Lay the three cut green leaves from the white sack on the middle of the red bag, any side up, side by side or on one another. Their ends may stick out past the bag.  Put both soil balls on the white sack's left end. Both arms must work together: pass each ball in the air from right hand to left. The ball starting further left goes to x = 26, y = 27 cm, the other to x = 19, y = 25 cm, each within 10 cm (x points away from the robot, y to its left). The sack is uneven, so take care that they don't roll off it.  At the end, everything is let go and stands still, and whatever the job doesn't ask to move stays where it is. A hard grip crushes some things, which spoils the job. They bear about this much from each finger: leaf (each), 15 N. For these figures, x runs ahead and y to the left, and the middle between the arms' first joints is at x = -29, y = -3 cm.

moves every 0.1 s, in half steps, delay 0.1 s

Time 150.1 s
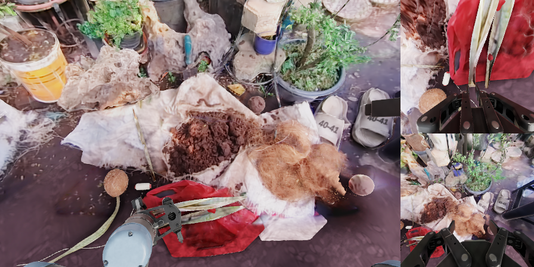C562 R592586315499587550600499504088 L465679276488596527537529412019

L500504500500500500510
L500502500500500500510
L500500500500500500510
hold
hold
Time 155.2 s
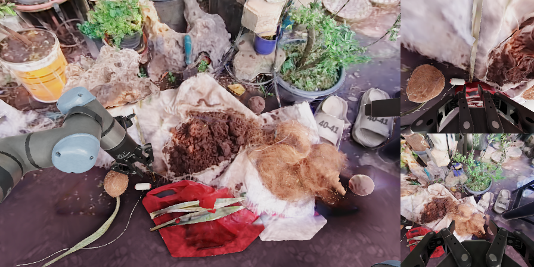C562 R592586315499587550600499504088 L462673309535590476589476539034

hold
hold
hold
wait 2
L501502497500500500485
L501504497500500500485
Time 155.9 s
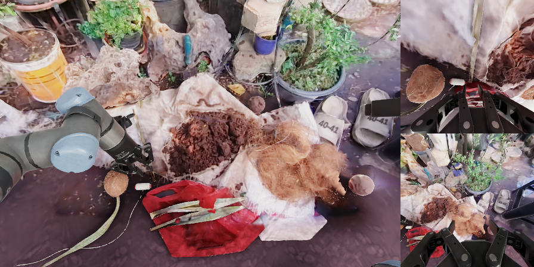C562 R592586315499587550600499504088 L462673309536590476588475540034

L501506497500500500485
L503508496
L503508496502500499493
L503510496
L504508498501498497500
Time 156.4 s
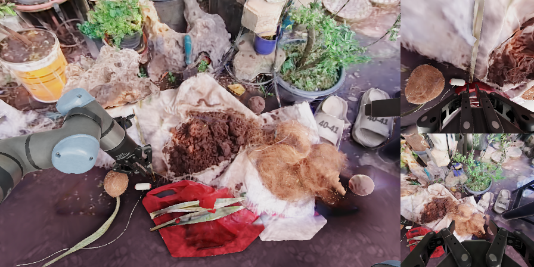C562 R592586315499587550600499504088 L462674309536590476588475540019

L504508498
L504508498
L503508496
L503508496501498497500
L503508496
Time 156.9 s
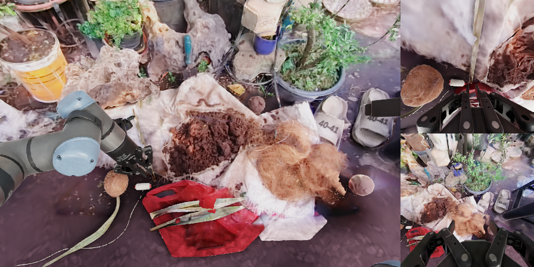C562 R592586315499587550600499504088 L462675309537590476588474540019

L503508496
L502508499
L502508499501498497500
L502508499
L504508498
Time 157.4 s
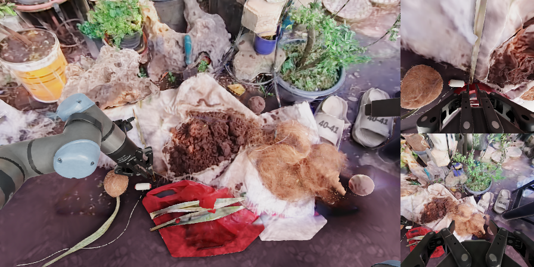C562 R592586315499587550600499504088 L463676308538589477587473541019

L503508496
L503508496501498497500
L503508496
L503508496
L504508498
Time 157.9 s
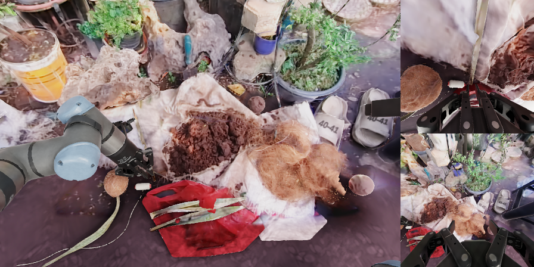C562 R592586315499587550600499504088 L463677308540589478586472542019

L502508499501498497500
L502508499
L501508497
L503508496
L503508496501500497500
